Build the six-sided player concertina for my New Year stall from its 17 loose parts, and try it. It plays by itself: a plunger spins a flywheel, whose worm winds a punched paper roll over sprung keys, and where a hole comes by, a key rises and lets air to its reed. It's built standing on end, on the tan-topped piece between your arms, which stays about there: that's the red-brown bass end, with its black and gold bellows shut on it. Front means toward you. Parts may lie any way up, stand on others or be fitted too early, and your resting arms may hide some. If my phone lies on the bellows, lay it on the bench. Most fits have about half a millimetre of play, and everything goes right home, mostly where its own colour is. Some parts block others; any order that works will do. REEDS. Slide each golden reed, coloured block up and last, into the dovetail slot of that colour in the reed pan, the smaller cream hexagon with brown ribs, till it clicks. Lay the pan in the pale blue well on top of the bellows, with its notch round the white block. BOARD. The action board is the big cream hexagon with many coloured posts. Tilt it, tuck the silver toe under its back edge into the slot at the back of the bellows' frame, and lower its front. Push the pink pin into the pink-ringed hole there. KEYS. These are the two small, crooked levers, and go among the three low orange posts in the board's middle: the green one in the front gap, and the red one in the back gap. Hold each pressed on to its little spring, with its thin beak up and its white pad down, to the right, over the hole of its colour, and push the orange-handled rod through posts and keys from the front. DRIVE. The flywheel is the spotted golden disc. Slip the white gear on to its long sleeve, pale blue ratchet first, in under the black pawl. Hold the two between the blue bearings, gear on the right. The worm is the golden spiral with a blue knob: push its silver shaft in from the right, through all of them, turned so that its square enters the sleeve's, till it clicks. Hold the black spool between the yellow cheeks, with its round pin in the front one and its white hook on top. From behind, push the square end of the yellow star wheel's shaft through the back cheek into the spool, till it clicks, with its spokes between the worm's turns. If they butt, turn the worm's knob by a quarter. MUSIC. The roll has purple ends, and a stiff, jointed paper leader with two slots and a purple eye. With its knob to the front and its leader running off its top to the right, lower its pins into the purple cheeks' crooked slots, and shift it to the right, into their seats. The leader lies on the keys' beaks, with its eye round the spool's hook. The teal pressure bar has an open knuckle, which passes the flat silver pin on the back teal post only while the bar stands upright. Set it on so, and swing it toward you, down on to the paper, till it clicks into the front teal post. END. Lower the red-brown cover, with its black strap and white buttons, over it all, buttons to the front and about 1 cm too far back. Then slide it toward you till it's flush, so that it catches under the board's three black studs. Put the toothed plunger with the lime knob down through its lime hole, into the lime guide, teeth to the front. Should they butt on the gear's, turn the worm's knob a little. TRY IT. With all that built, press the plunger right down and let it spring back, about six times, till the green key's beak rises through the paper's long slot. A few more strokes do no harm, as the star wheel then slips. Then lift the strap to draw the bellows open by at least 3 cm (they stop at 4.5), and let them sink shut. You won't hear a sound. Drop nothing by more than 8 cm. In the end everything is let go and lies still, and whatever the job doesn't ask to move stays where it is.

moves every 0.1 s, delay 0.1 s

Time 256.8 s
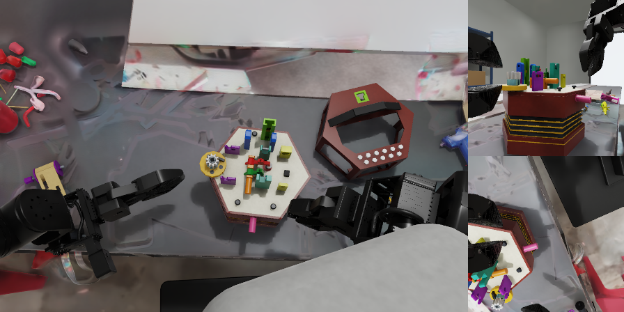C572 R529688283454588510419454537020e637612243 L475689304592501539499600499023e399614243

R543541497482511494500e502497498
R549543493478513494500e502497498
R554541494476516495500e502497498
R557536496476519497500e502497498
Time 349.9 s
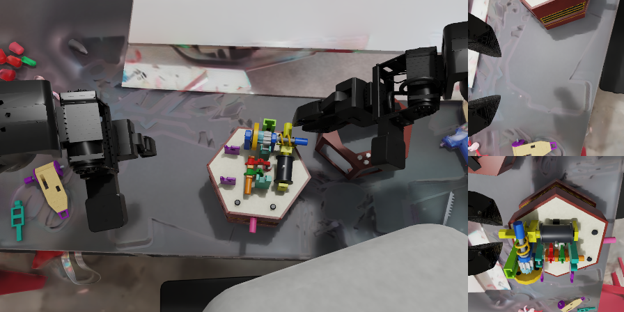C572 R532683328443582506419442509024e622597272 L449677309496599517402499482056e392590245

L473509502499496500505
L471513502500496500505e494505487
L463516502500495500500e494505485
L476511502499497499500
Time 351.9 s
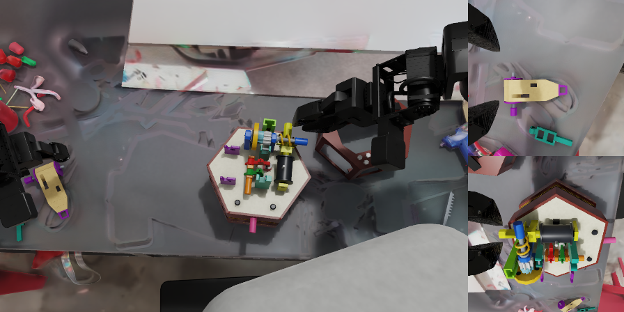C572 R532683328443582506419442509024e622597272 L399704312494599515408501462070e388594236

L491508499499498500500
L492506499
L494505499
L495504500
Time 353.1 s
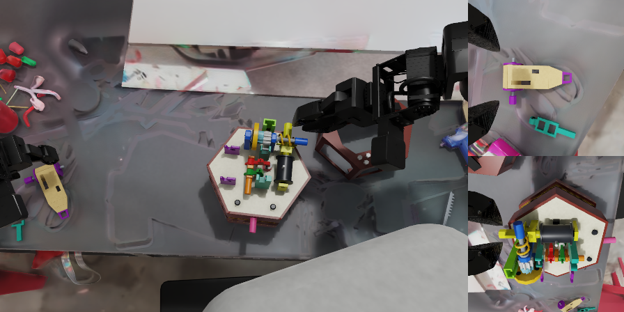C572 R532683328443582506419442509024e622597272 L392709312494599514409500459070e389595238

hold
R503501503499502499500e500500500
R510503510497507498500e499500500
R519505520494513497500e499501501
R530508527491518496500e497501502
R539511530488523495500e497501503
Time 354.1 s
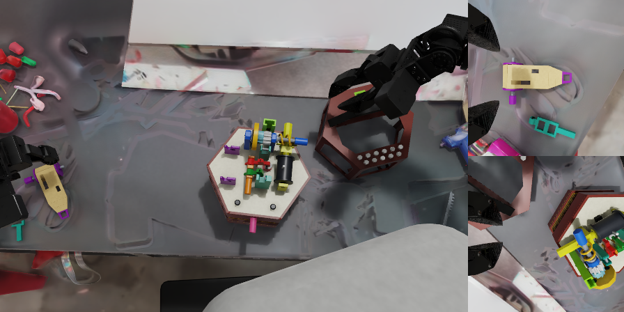C572 R555687345456590505432463563024e620598274 L392709312494599514409500459070e389595238

R547505504479526499500e496502503
R540501499480524501500e496502503
R532498496481520503500e496502503
R524496495484516504500e496502503
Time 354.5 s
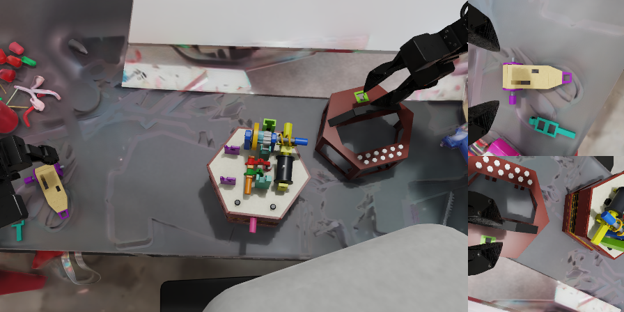C572 R573688346456590493460487591024e619599275 L392709312494599514409500459070e389595238

R517497497489512503500e497501502
R510499497493507501500e499501500
R504501498497503500500e500500500
hold
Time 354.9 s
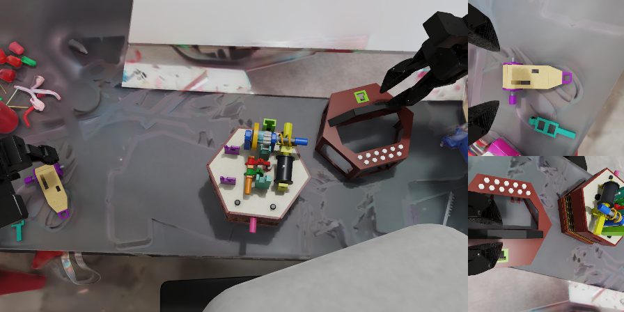C572 R579686345452587487474500597024e618599275 L392709312494599514409500459070e389595238

hold
hold
hold
R499506500500500500511 L500505500
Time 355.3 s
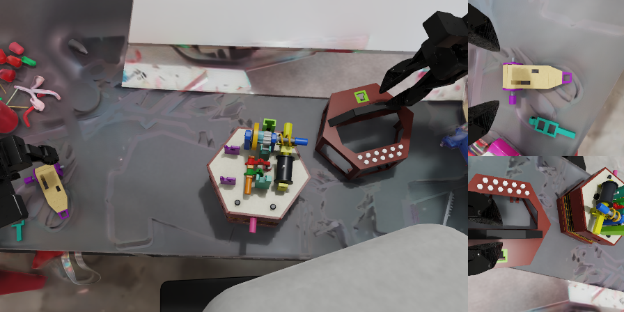C572 R578686345452587487474500597024e617599275 L392709312494599514409500459070e389595238

R497510500500500500511 L500510501
R496513498500500500508 L500512500
R497513498 L499511500
R498512498 L499510500
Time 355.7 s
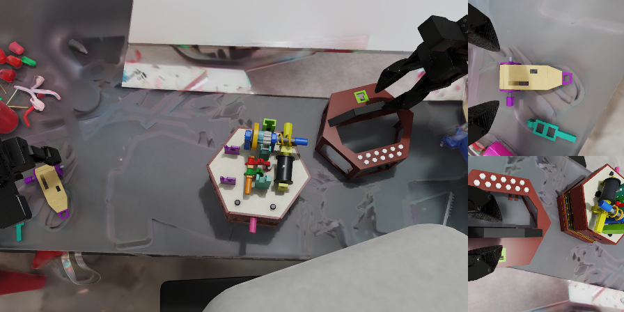C572 R577689345452587488474499597034e616601276 L392712312494599514409500459070e390597239

R498511498 L499509500
R498509498 L500508500
R499509498 L500508500
R498508498 L500507500
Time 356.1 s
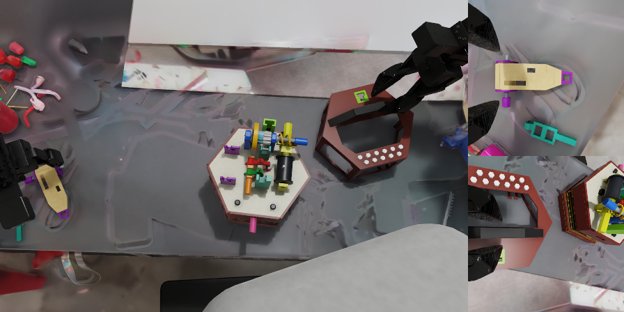C572 R576692345452587488474499597034e615602276 L392716312494599514409500459070e391598241

R499508498 L499506500
R499507499 L499505500
R499506499 L500504500
R499506499 L500504500
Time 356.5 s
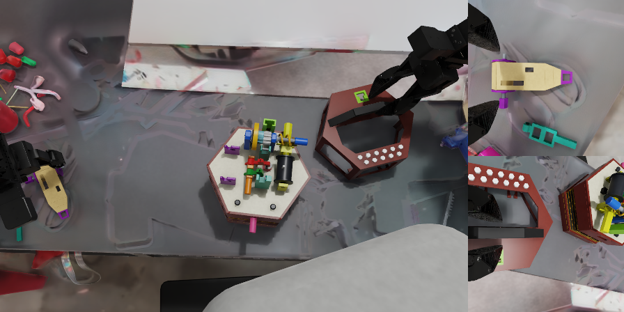C572 R575694345452587488474500597034e614604277 L392718312494599514409500459070e392599242

R499506498 L500505501
R498506498 L499505500
R498506498 L500505500
R498506498 L499505500
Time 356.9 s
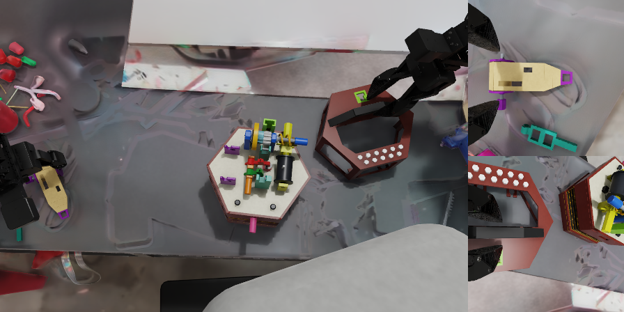C572 R575696345452587488475499597034e613604277 L392720313494599514409500459070e393600243

R499507498 L500505501
R498506498 L500504500
R498506498 L500504500
R498505498 L499504500
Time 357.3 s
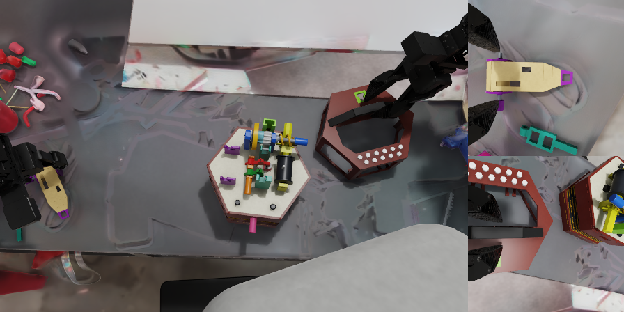C572 R574698345452587488475499597034e612605277 L392721313494599514409500459070e393601243

R499504499500500499466 L500502500500500500460
R500503499500500499466 L500501500500500500460
R500502499500500500475 L500500500500500500460
R501501499500500500483 L500500500499500500460
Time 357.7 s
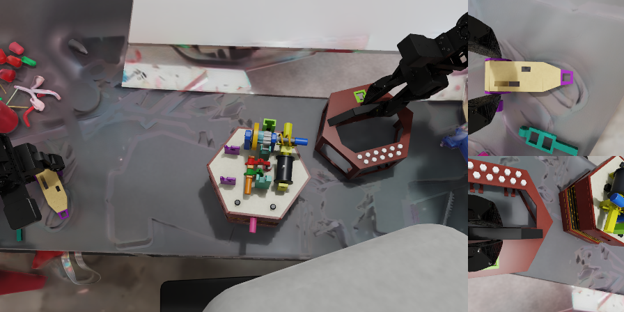C572 R573699344452587488474500597018e612605277 L391722313494599514409500459052e394601244

R502501499500500500483 L500500500499500500460
R501501500500500500483 L500500500500500500460
hold
hold
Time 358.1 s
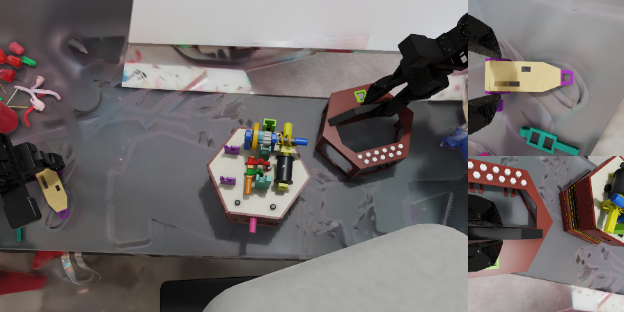C572 R573699344452587488474499597018e612605277 L391722313494599514409500459052e394601244

hold
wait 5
L504486499499499500490
L507471499499498499490
L525459504500492496490
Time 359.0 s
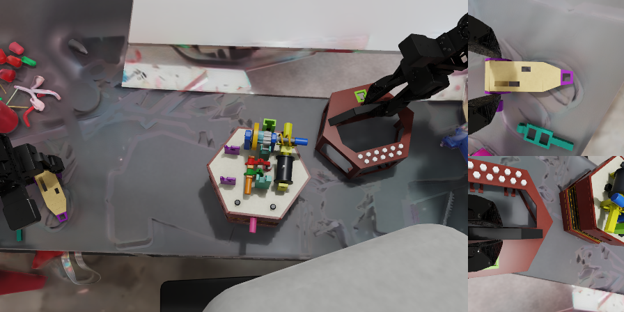C572 R574699344452587488475499597018e612606277 L392720311493599512409499459052e393600243

L538456504499487495490
L547455503498487494490
L546455503498486494490
L546456503498486494490
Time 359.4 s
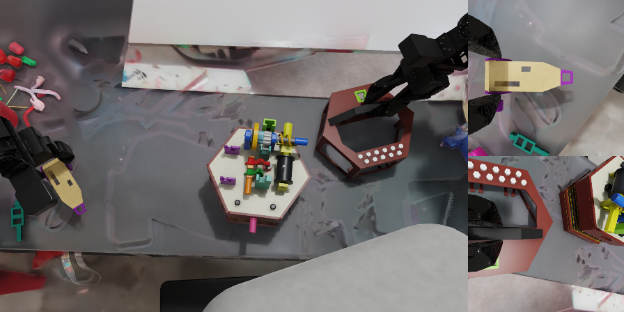C572 R574699344452587488475499597018e612606277 L406703311498600507418502443052e390595238

L547456502498487494490
L548458501498487494490
L550460501497486495490
L545470501498489495490
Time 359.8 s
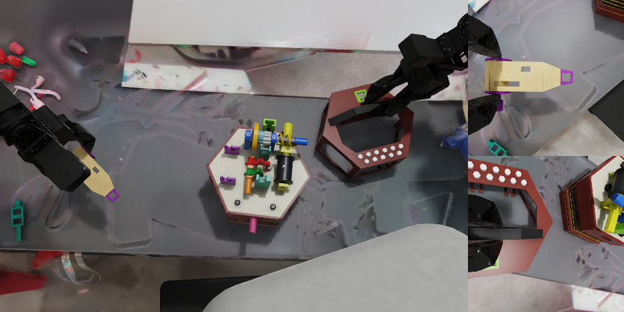C572 R574699344452587488475499597018e612606277 L424687311505600502432504427052e388592237

L541478502499492495490
L537483500498491496490
L527488501499494498490e504506506
L528491500500495498490e505509507
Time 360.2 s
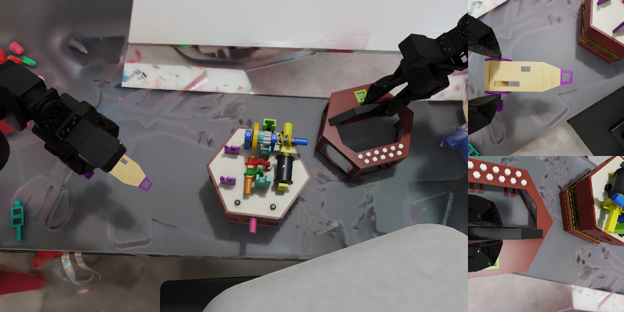C572 R574699344452587488475499597018e612606277 L439680311510600499443505418052e390593239

L533494500499492497490
L541494499498492496490
L529495499499495497490
L529496499499495497490
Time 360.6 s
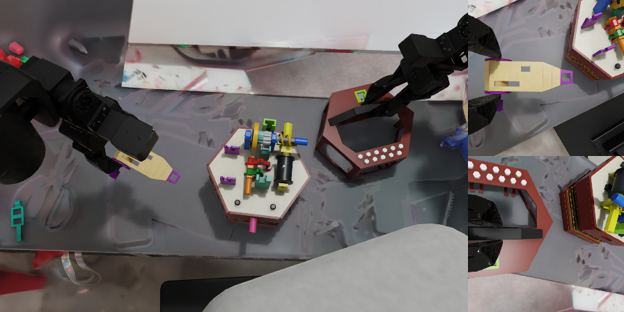C572 R574699344452587488475499597018e612606277 L451678311513599499452505412052e392596244

L534497499498492497490
L542497498498492496490
L530497498499495497490
L529498499499495497490
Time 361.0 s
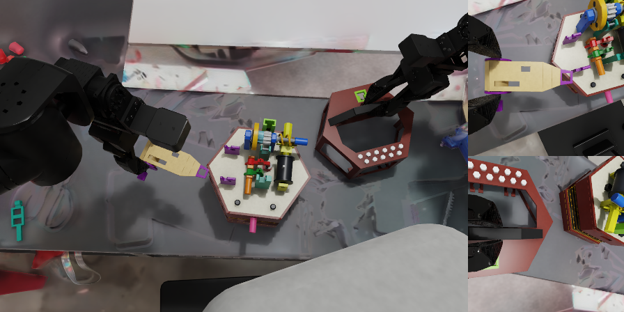C572 R574699344452587488475499597018e612606277 L464677310517599498461505408052e396599250

L533498499498492496490
L541498498498492496490
L529498499499495497490
L530498498498495497490
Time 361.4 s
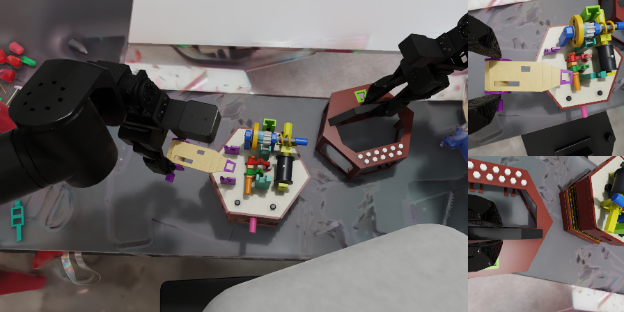C572 R574699344452587488475499597018e612606277 L476677310521598497471504404052e402602256

L531498499498492497490
L534498499498493496490
L527498498499495497490
L518498500499496498490
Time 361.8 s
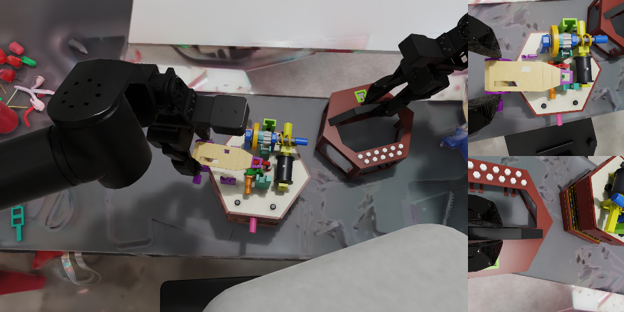C572 R574699344452587488475499597018e612606277 L487677310525597497480502402052e408606261

L514500500499497499490
L513502501499497499490
L512503500500497499490e509510502
L509502500500497499490e507510501
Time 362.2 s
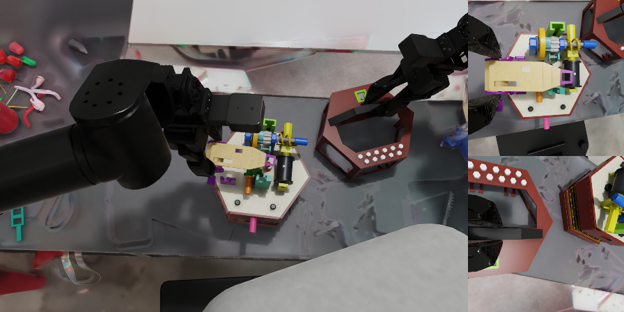C572 R574699344452587488475499597018e612606277 L493678310527596497484501401052e412609264

L508501501
L507500502500499499490
L506500502500498499490
L505501502
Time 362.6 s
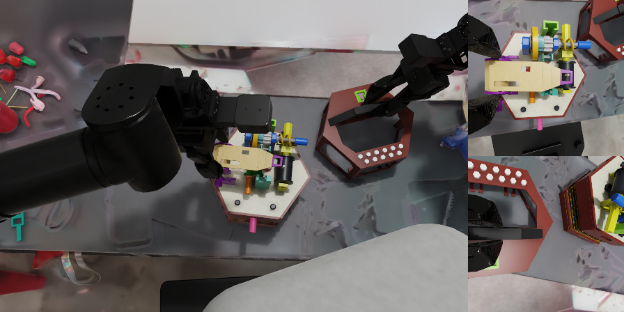C572 R574699344452587488475499597018e612606277 L496679309528596497486501401052e414611265

L506501502500498499490
L504500502
L502499502
L501499502
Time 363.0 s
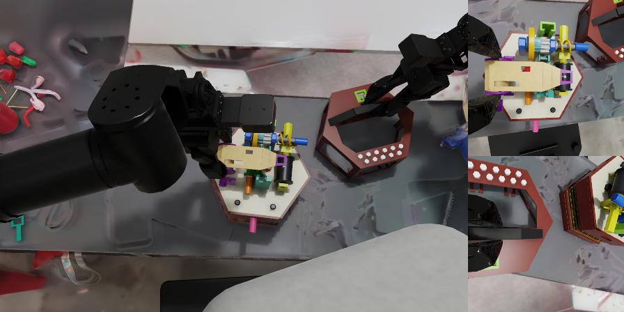C572 R574699344452587488475499597018e612606277 L497679309528596497488501401052e416612265

L500499502
L500499502
L500499502
hold
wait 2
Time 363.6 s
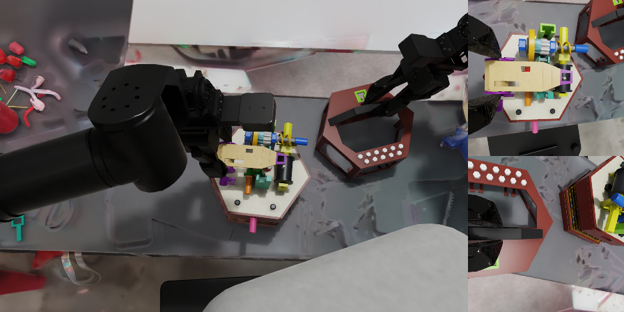C572 R574699344452587488475499597018e612606277 L497679310529596497488501401052e416612265

hold
L500501500500500499490
L500502499499500498490
L499505499
L499506500
L499506500
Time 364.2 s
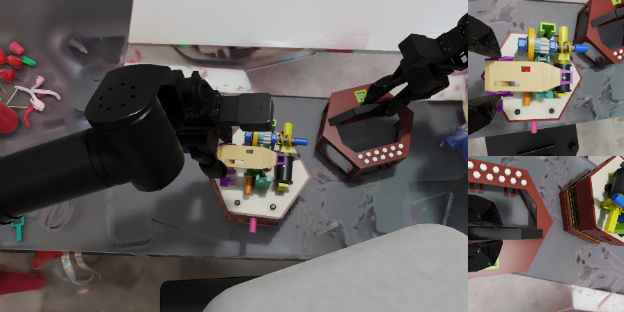C572 R574699344452587488475499597018e612606277 L498680309530595497488500401052e415613264

L499505500
L499505500
L499505500
L499505500
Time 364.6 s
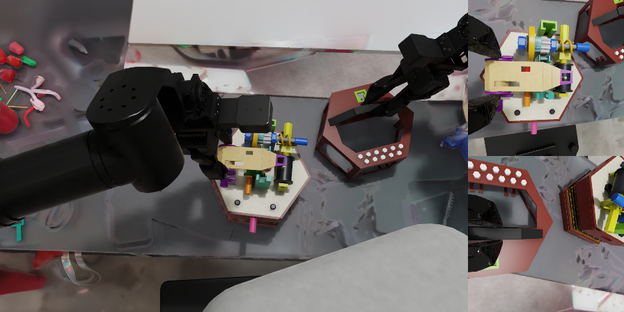C572 R574699344452587488475499597018e612606277 L498682309531595497489500401052e415614264

L499505500
L500505500
L500503500
hold
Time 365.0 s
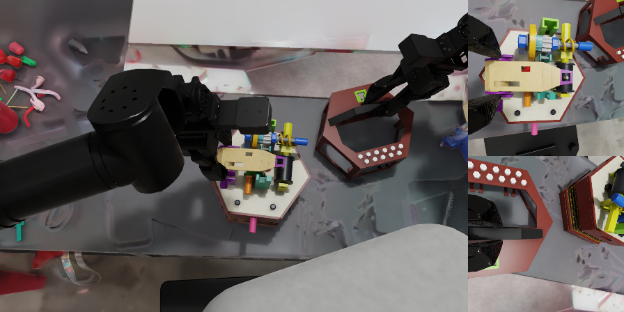C572 R574699344452587488475499597018e612606277 L497683309531595496489500401052e415615263

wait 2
L500503501
L500506501
L499507500
L500506500
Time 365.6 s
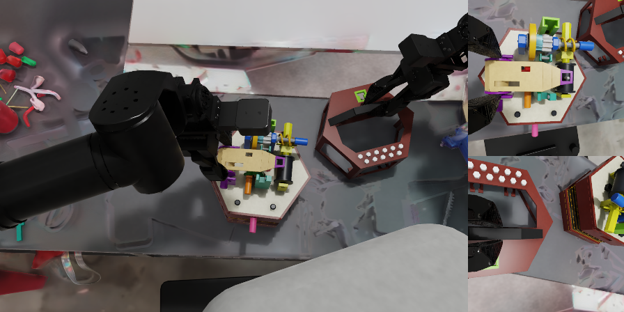C572 R574699344452587488475499597018e612606277 L497685309531595497488500401052e415615263

L500506500
L500506500
L500504500
hold
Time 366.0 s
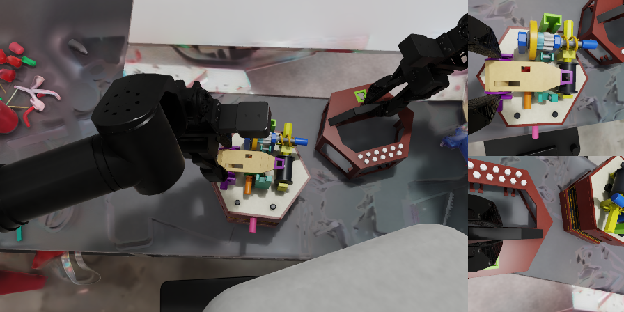C572 R574699344452587488475499597018e612606277 L497687309531595496488500401052e416616263

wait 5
L501500500
L503500499
L504500499
L504500499
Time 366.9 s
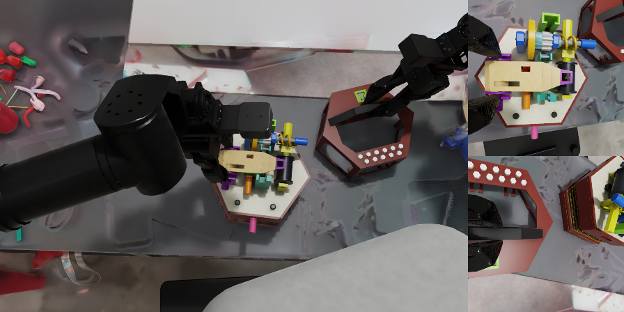C572 R574699344452587488475499597018e612606277 L498687309531595497488500401052e416616263

L504500499501500502490
L504501500501500505490
L503501499501501504490
L502500499
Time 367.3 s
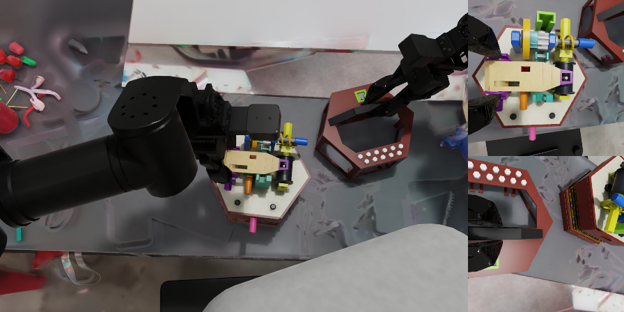C572 R574699344452587488475499597018e612606277 L500687309527596497488501401052e419616265

hold
hold
hold
L500499500500499500514
L500500500500500500510
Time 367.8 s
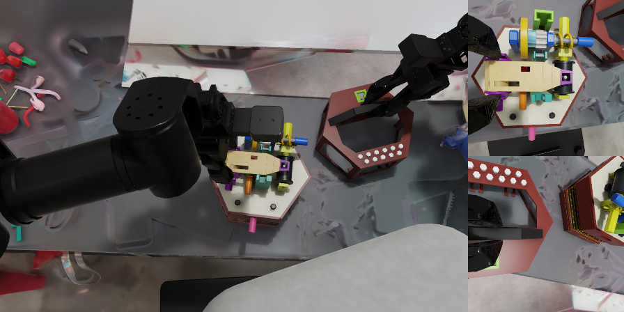C572 R574699344452587488475499597018e612606277 L500688309526596497488501401052e419616266

L500500500500500500508
hold
hold
hold
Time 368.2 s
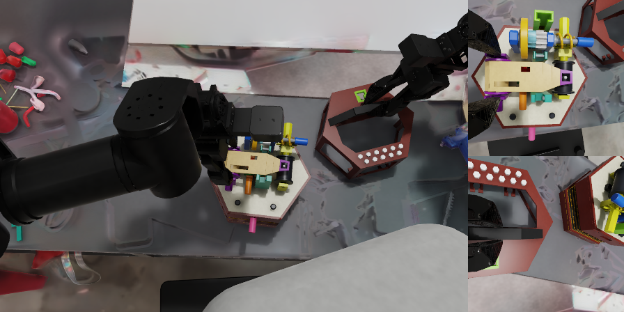C572 R574699344452587488475499597018e612606277 L500687309526596498488501401060e419615266

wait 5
L494484500
L487468500
L476477499
L468495495
L464507490
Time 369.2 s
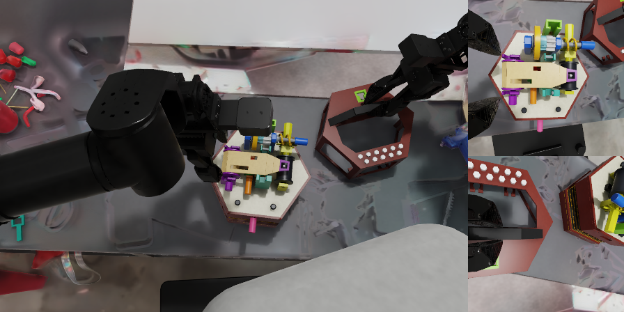C572 R574699344452587488475499597018e612606277 L493680308526597498488501401060e414611264

L477505493
L477505493
L472506491
L464508490
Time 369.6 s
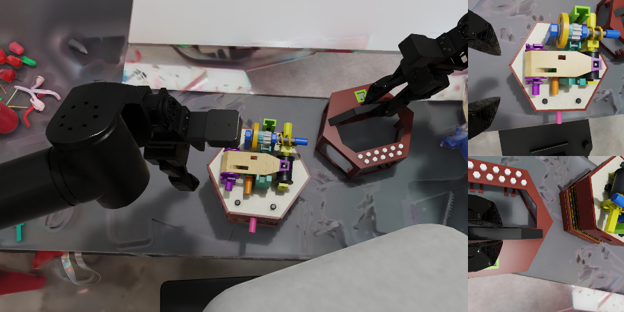C572 R574699344452587488475499597018e612606277 L482682305526597498488501401060e405610256

L476505493
L477505493
L472506491
L463509489
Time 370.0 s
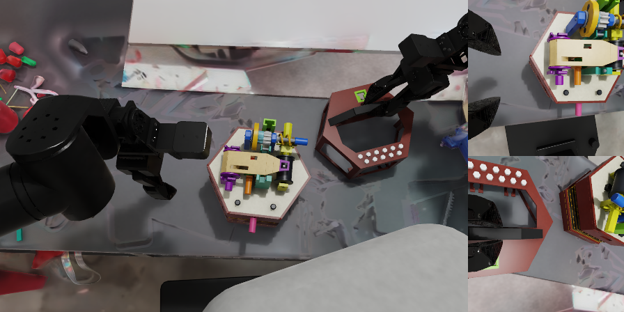C572 R574699344452587488475499597018e612606277 L471685301526596498488501401060e397607247

L476506493
L477505493499500500493
L472506492500500499493
L461509491500499500494
